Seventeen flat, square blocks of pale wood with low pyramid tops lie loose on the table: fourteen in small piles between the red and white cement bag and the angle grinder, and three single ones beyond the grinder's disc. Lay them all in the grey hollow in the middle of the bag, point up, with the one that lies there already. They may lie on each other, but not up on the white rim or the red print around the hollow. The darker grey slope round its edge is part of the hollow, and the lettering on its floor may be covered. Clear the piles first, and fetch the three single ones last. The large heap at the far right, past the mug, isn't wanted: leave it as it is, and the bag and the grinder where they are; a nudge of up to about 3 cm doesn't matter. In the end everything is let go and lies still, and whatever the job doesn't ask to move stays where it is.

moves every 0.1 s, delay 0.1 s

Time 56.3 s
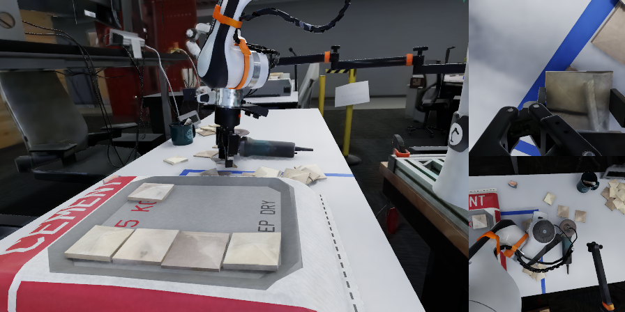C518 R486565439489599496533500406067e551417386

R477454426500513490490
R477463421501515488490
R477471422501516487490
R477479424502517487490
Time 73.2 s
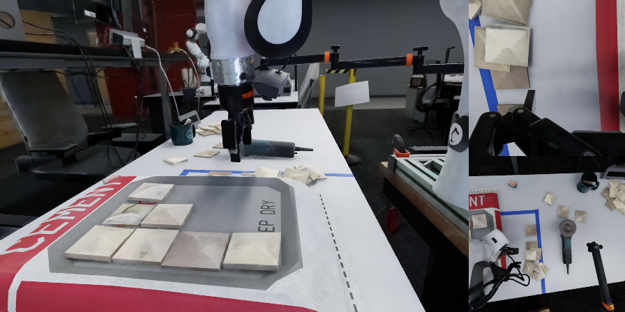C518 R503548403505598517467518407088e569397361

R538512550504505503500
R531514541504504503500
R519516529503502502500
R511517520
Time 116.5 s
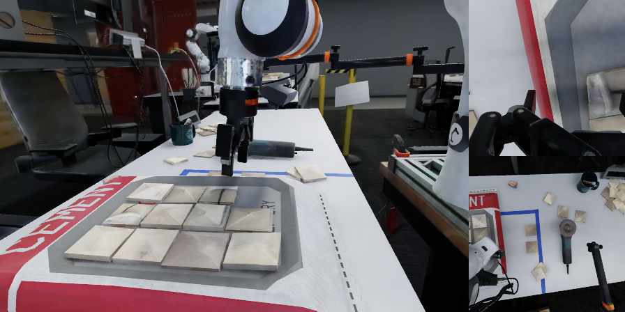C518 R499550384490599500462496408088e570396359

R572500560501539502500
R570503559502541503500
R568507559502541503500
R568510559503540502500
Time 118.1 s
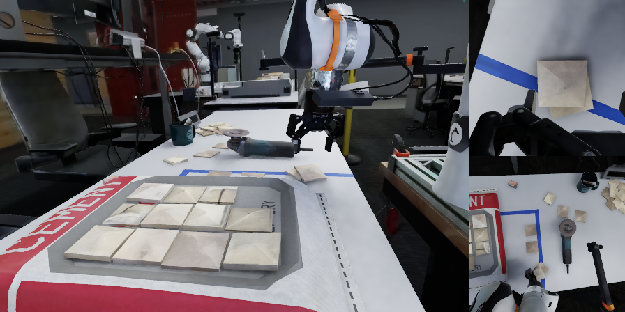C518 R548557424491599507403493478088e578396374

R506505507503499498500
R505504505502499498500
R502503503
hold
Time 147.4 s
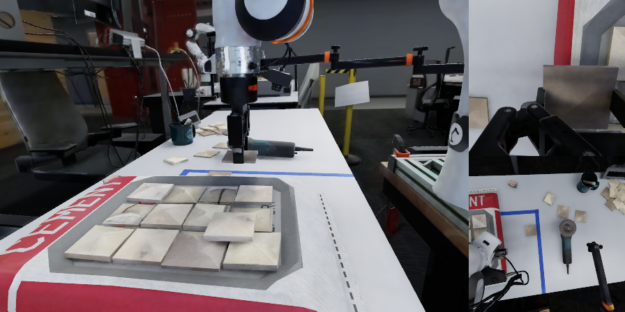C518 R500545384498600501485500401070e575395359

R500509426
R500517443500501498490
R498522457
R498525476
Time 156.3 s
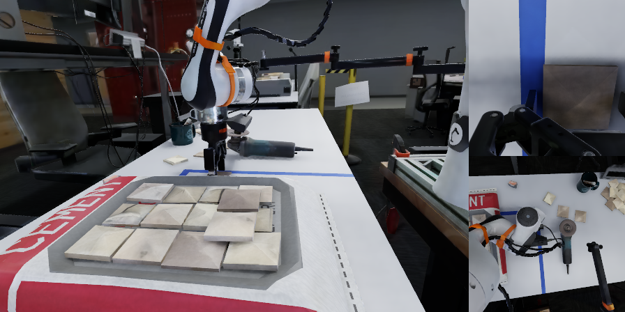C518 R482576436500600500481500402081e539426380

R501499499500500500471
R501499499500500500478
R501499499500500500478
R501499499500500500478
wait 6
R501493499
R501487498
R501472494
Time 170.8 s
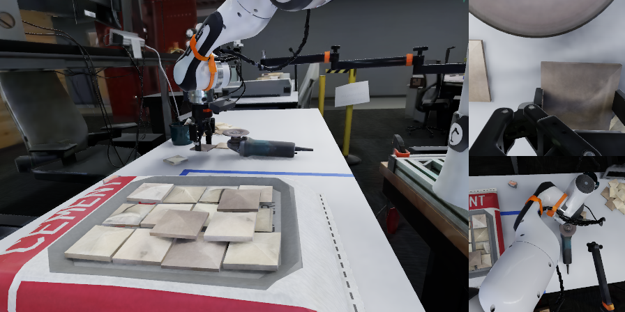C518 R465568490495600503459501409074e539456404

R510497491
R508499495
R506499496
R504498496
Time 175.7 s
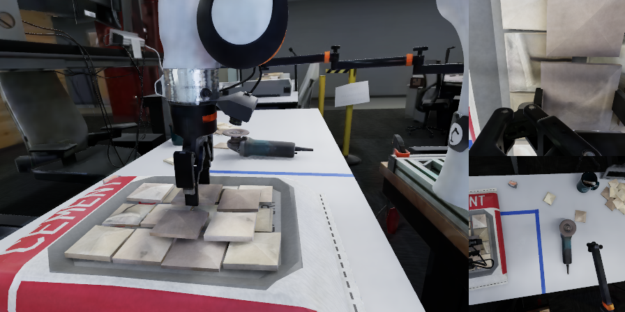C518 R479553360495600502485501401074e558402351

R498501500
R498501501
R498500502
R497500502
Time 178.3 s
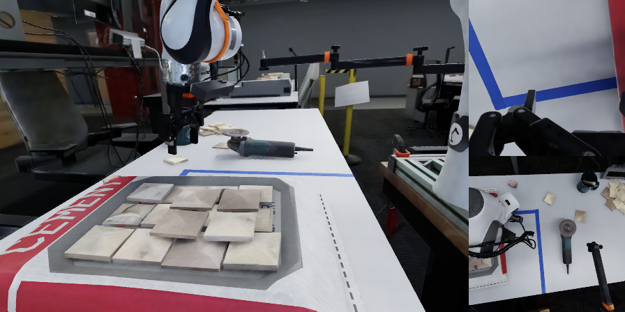C518 R462547418489599509454503411088e549411367

R466512583500516502500
R465512583500516503500
R464514583500516503500
R463514583500516503500
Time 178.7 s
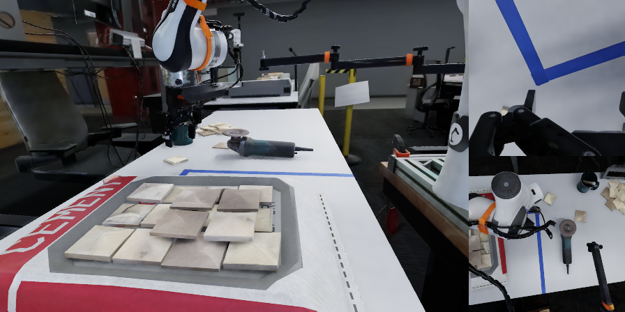C518 R455550443488599512441503419088e541421376

R463515579500514502500
R464515574500512502500
R466514562500510502500
R469512553500508502500
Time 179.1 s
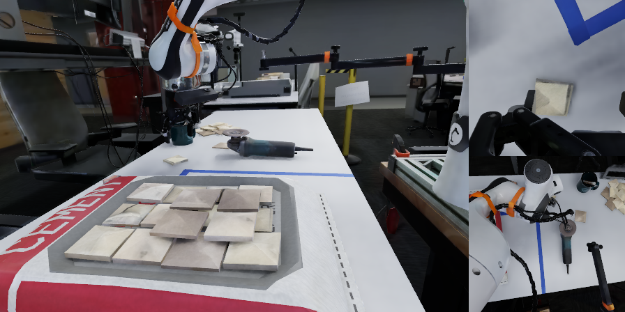C518 R448553466488598515431503427088e536436387

R473510538500506502500
R476508527500505502500
R481504514499503501500
R485501506
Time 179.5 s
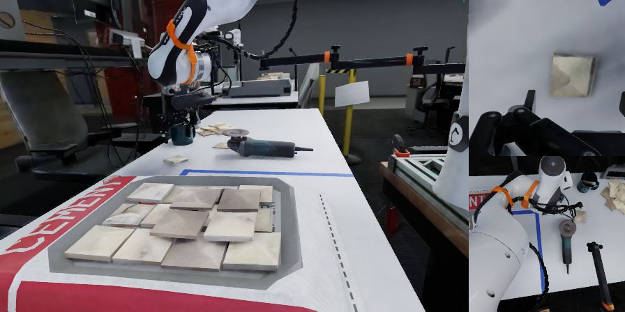C518 R444557478488598516427503431088e534448393

R488498501
R491496499
R493496499
R494496499
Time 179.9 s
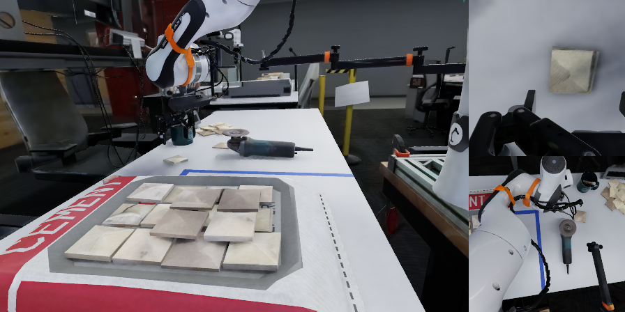C518 R442558479488598516427502431088e533452394

R496497499
R497498499
hold
hold
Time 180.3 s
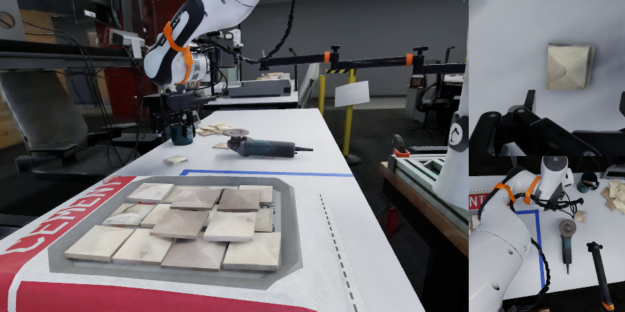C518 R440557479487598515426501432088e533453394

hold
hold
hold
hold
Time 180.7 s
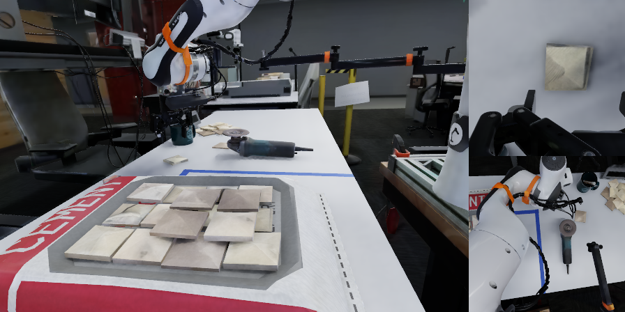C518 R440557479488598515427502432088e532454394

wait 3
R500507501
R500514502
R498529504500500501500
R496541506
R493545508
R491544510501501503500
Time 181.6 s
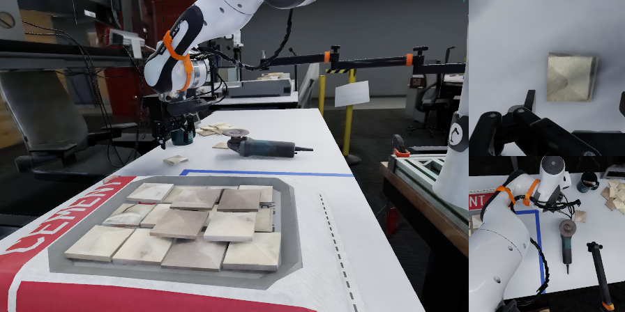C518 R441564479490598515426502432088e532458395

R489534510501500504500
R488523510501500505500
R488512509501500505500
R489504508501500505500
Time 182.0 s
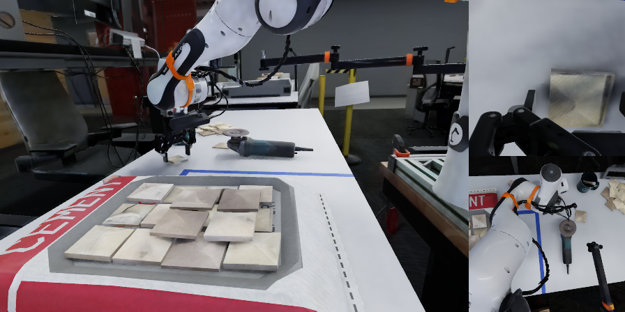C518 R441575480490598515426503432088e532467396

R491500507501500504500
R492499505501500504500
R493499504501500504500
R494500504500501503500
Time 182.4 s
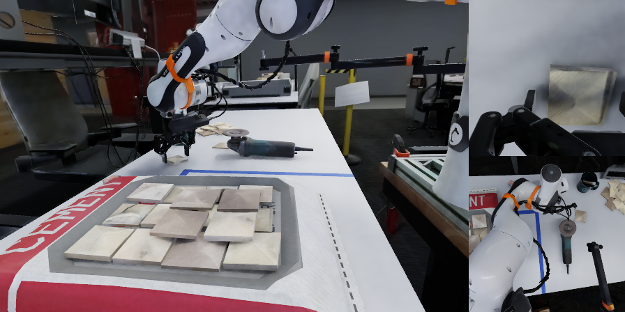C518 R440575480489598515426502432088e532469397

R496501504
R498501504
R499501502
hold
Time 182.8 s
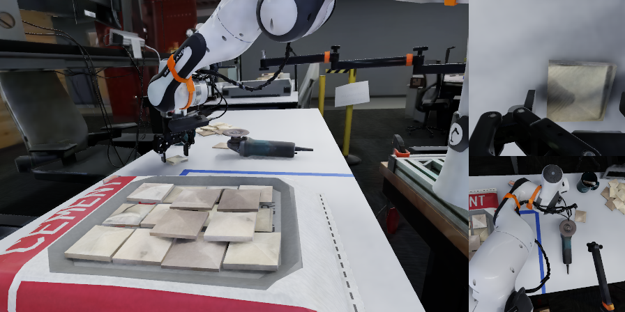C518 R439575481487598515426500433088e532470398

hold
hold
hold
hold
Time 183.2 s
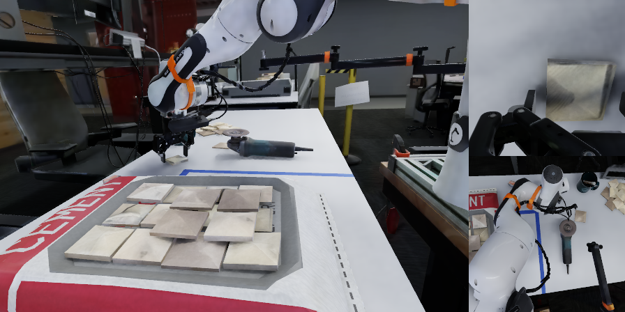C518 R439575481486598515426500433088e533471398

hold
R501500500501499500460
R501500500501499500460
R501500500501499499462
R502501499500499499472
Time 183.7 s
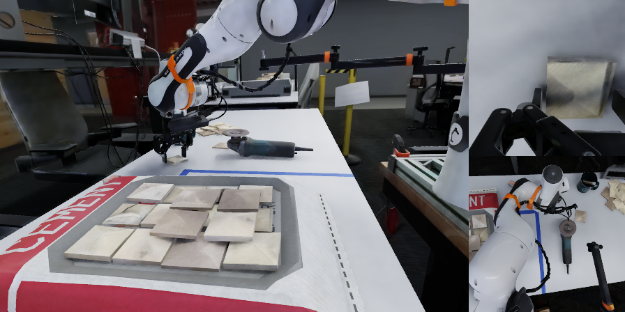C518 R438575482486598516426500433071e533471398

R502501499500500499481
R502501499500500499485
R502501499500500499485
R502501499500500499485
R502501499
R502501499
R502501499
R502501499
R502501499
R502501499
R502495498
R503490497
R504478488
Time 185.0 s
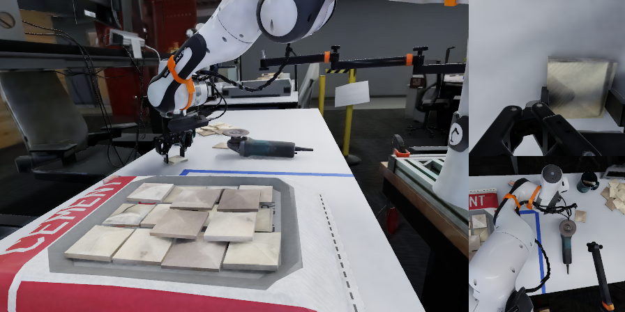C518 R438575482486598516426501432063e532470397

R504467479499499500490
R505455461499497500490
R508448445499494500490
R512448428499491500490
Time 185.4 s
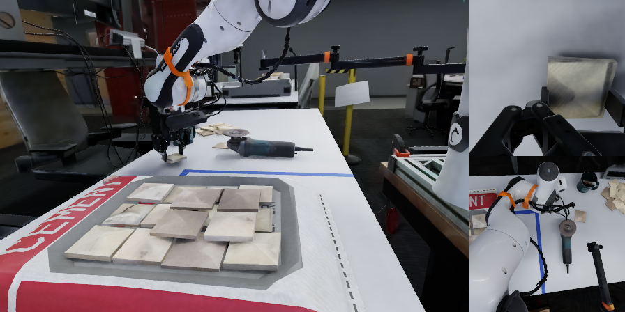C518 R438570476487598516427501432063e531461394

R517451416499488500490
R522457408499486499490
R524462405498485499490
R525466404498484500490
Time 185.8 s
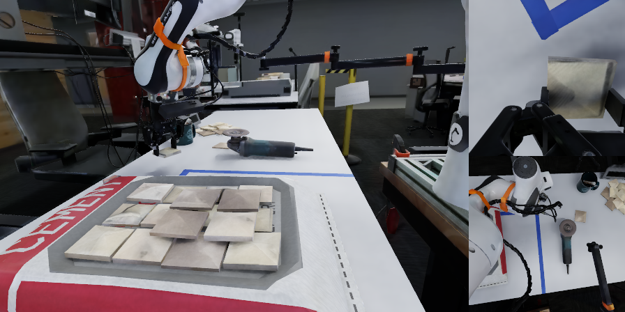C518 R439559454487598515433502425063e532441383

R523468405498483500490
R522471406498483501490
R520472407499482501490
R518474408499482501490
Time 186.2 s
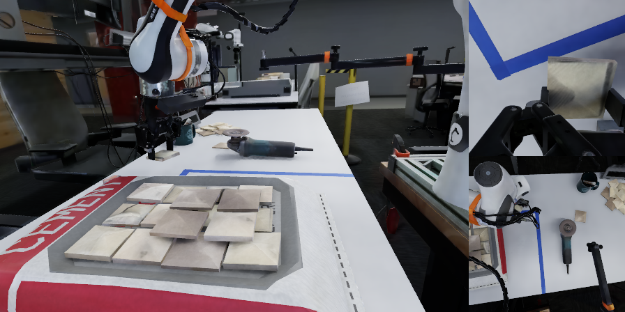C518 R443554427488599511444502417063e536425371

R517476409499482501490
R515478409499482502490
R514480411499483502490
R513482412499484502490
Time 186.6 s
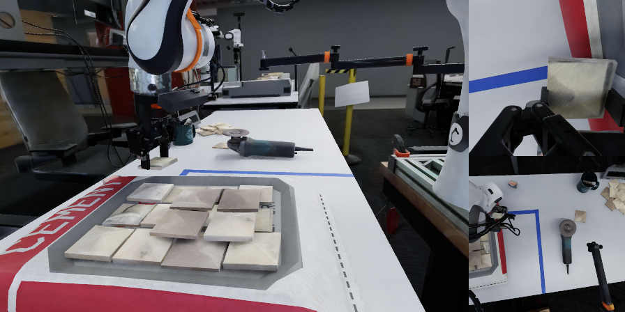C518 R448550399488599507459502409063e542415362

R511484412499485502490
R510486413499486502490
R509489413499487502490
R507493419499489503490
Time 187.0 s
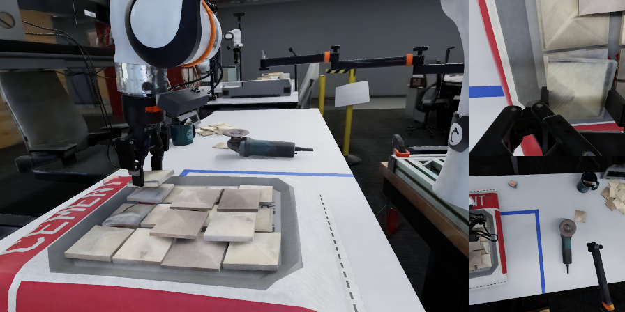C518 R452549372488599504474501403063e547410354

R505496424499491503490
R503500438500493503490
R501503449500495503490
R498505467500498503490
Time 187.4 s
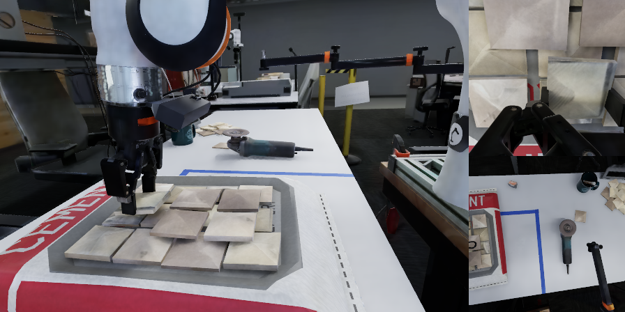C518 R456551349489599503483501401063e549409347

R494507480499499503490
R491505492499500503490
R489502497500500503490
R490501498500500503490
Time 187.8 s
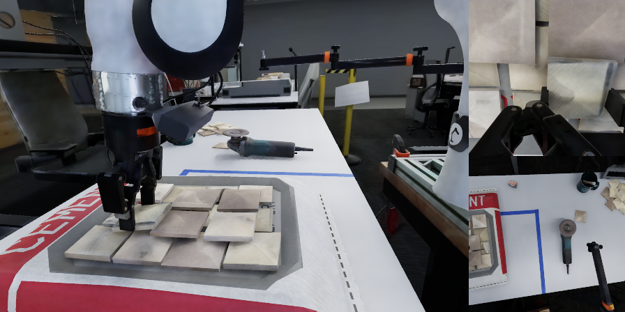C518 R458553343488599503485501401063e549409345

R490501498500500503490
R490501498499500503490
R490501498
R492501498
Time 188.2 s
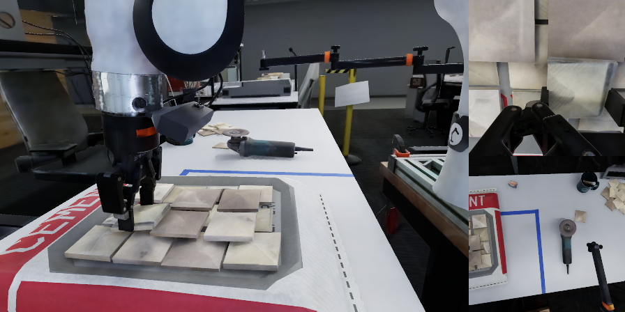C518 R457553343487599503485501401062e549409345

R493500498
R495500498
R496500498
R497500499
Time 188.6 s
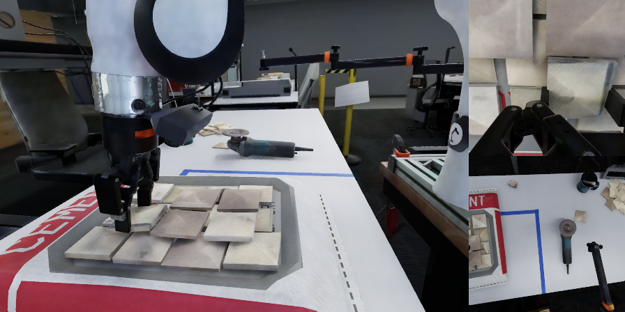C518 R456553343486599502485500401062e548409345

R497500499
hold
hold
hold
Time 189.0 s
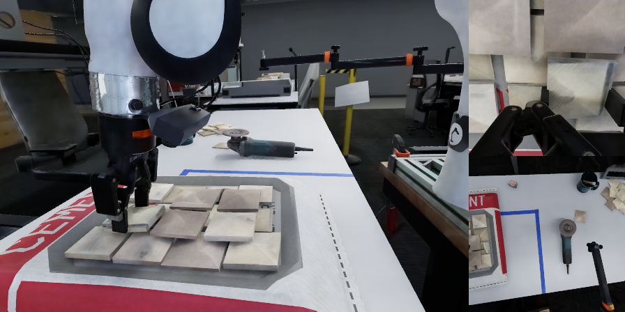C518 R455553343485599502485500401062e548410345

hold
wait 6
R502500500500500499526
R502499500500500499526
R502494506500500500526
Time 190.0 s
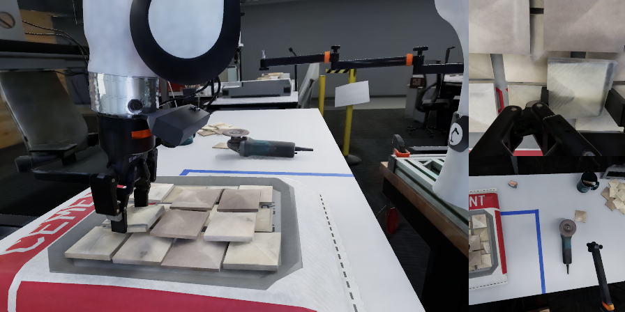C518 R455553343485599502485500401067e548410345

R501487512500500500517
R502481534500500500508
R503477554500501500500
R506476576500501500500
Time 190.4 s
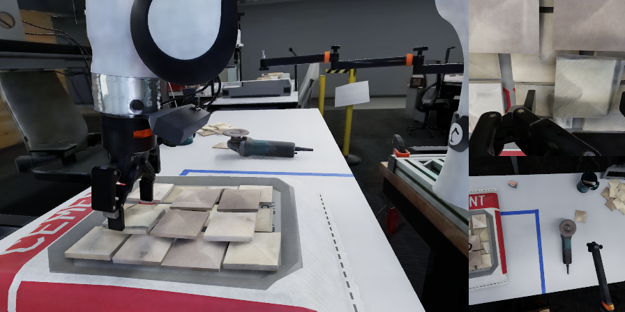C518 R454553347486599502484500401088e548410347

R508478588500502500500
R510482593500502501500
R512487592500502501500
R511490590500503501500
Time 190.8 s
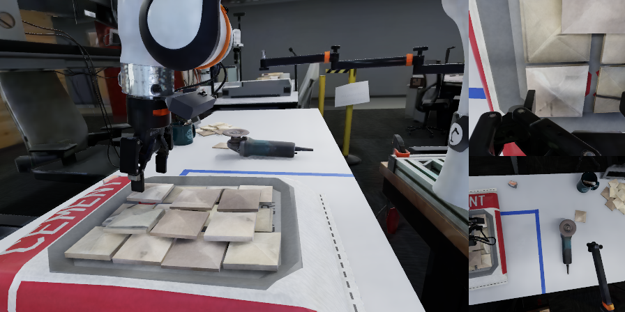C518 R455550373486599503480500402088e549408356

R510492588
R507495588500503501500
R505498589500503501500
R504502590500503501500
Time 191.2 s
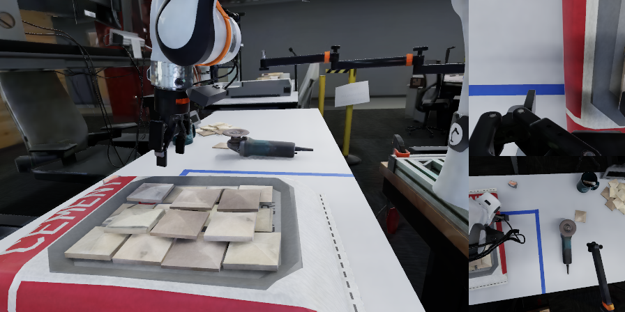C518 R459549401485599504476501403088e550409366

R503505590500503500500
R502507590499503500500
R501507590499503501500
R501508591500503501500
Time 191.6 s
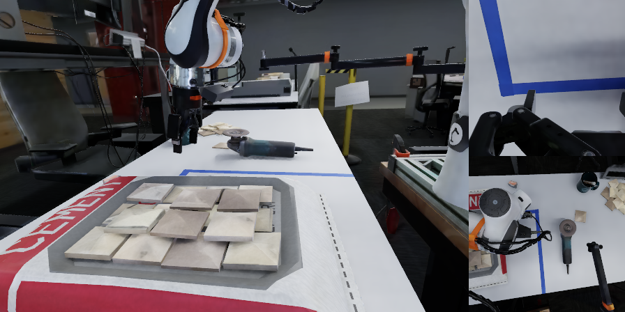C518 R462550429485599505471501404088e549414377

R501508592500503502500
R501509592500503502500
R501509593500503502500
R502510594500503501500
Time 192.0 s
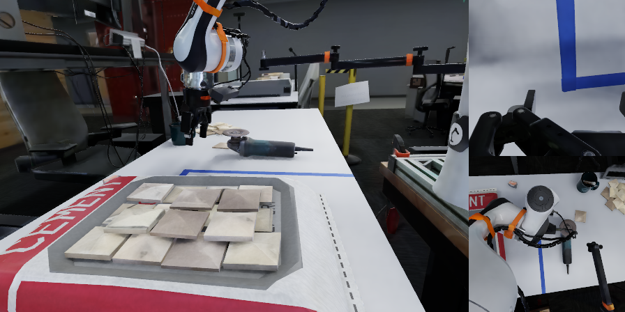C518 R465553456485599506466501406088e547422389

R502510595500503501500
R503511595500503502500
R504512596500502502500
R506513592500502502500
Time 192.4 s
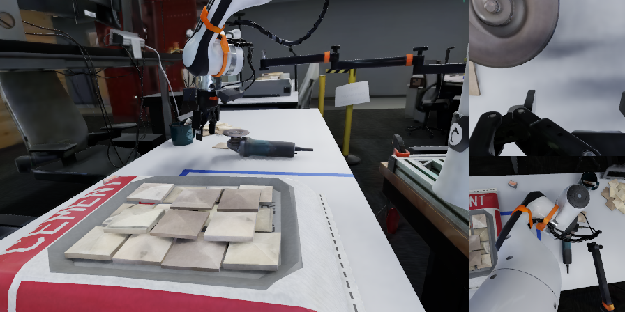C518 R470556482485599507461501408088e547434401

R507514589
R507513577501501502500
R506512566
R504508548
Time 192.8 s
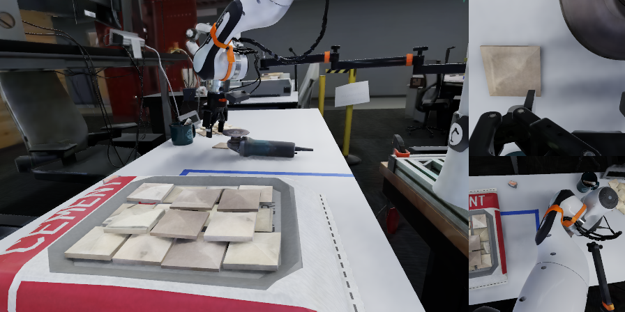C518 R476561506486599506458500409088e549449412

R502504535
R497499522
R495495514
R494493509
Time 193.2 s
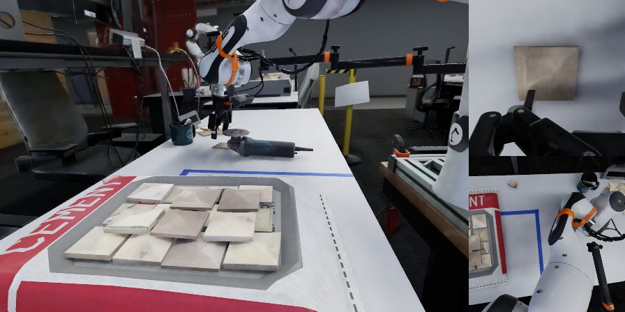C518 R478565515485599507457500410088e551460417

R495492507
R496492506
R497492506
R498493505
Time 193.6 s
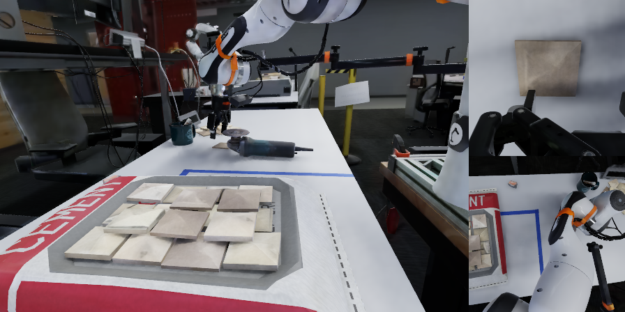C518 R477564516484599507458500409088e551462417

R500496503
R501499502
hold
hold
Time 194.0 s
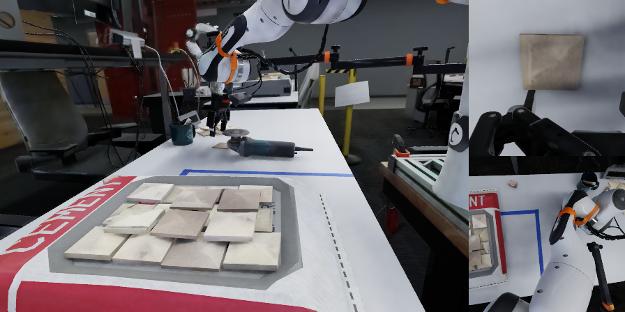C518 R477563517484598508459500409088e551462417

hold
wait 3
R499504500
R497508500
R502520506
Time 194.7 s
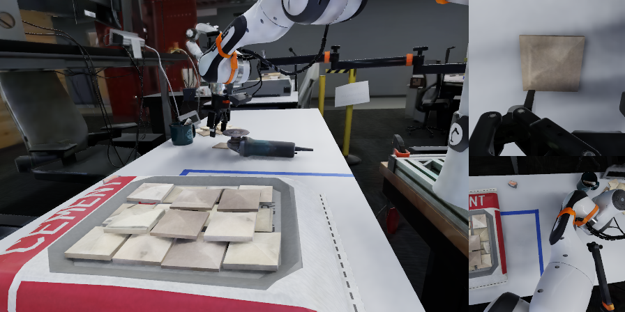C518 R477563517484598507459500409088e551463417

R507530511
R511534515501501501500
R513534517
R510525515
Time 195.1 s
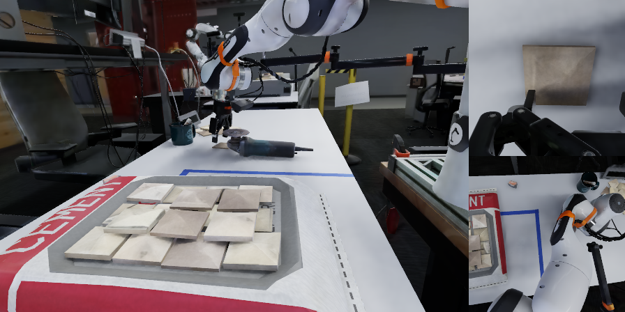C518 R479571518484599507459500409088e552469418

R505516513
R499507509
R496502505
R496499503
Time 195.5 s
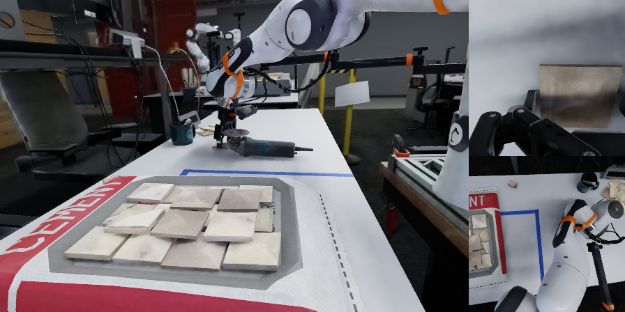C518 R482576521484598508458501409088e554477419

R497499501
R498499501
hold
hold
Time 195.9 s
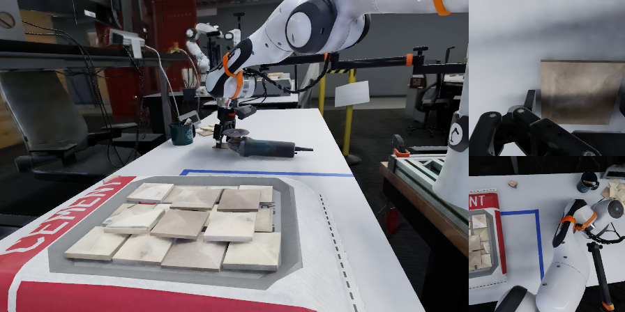C518 R481576522484598508458501409088e554478419

hold
hold
hold
hold
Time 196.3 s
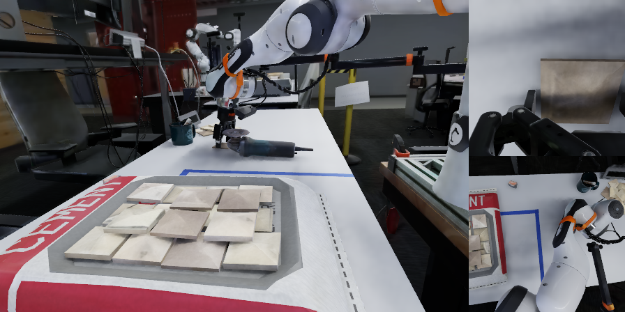C518 R481576522483598508458500409088e554478420

hold
hold
R500500499500499500460
R501500499500499500460
R501500500500500499462
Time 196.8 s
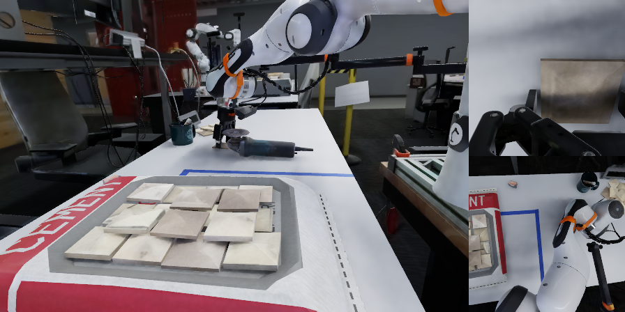C518 R481576522483598508458500409081e554479420

R501501499500500499471
R501502498500500499474
R501502498500500499474
R501502498500500499474
R501501498
R501501498
R501501498
R501501498
R501501498
R501501498
R498499496
R495496494
R488490489
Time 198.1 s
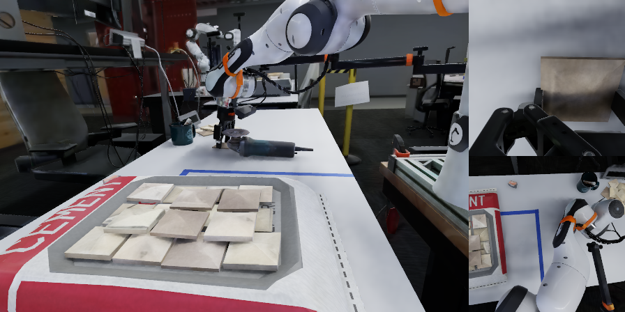C518 R481576522483598508459500409074e554478419

R483484484
R476474477500500500490
R471465472
R467456462501500501490
